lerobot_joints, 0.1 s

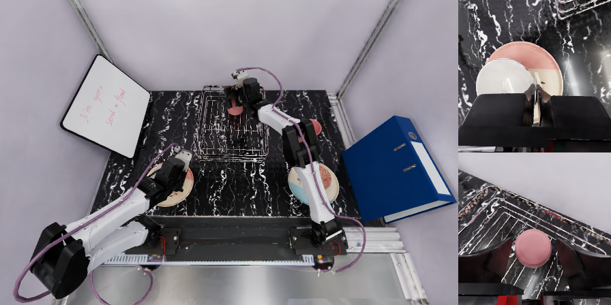R joints 25 146 120 5 -3 -1, 631 -3 113, 83 44 -35, 47 -88 0, 86. L joints -33 55 23 -21 -19 -5, 219 227 63, 67 -5 -74, -29 -94 -19, 4. Camera -121 11 854, 51 1 -86, 0 -100 -1
{"right_j1.pos": 24.8, "right_j2.pos": 145.7, "right_j3.pos": 119.6, "right_j4.pos": 4.6, "right_j5.pos": -2.7, "right_j6.pos": -1.4, "right_grip.pos": 99, "left_j1.pos": -33.0, "left_j2.pos": 55.1, "left_j3.pos": 23.4, "left_j4.pos": -20.5, "left_j5.pos": -18.5, "left_j6.pos": -5.1, "left_grip.pos": 5}

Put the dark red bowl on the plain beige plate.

{"right_j1.pos": 24.8, "right_j2.pos": 145.7, "right_j3.pos": 119.6, "right_j4.pos": 4.6, "right_j5.pos": -2.7, "right_j6.pos": -1.4, "right_grip.pos": 95, "left_j1.pos": -33.0, "left_j2.pos": 55.1, "left_j3.pos": 23.4, "left_j4.pos": -20.5, "left_j5.pos": -18.5, "left_j6.pos": -5.1, "left_grip.pos": 0}
